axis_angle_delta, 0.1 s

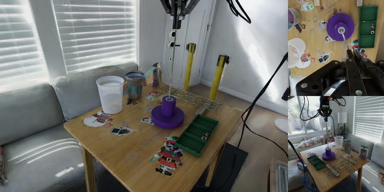R 564 -25 367, -1 -2 -100, -98 19 0, 7. Camera 380 534 424, 41 -77 -48, -88 -48 2

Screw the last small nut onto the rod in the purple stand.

position: 0.1 0.2 -0.1; rotation: 0.71 -0.40 0.58 1.1; gripper: 0.0
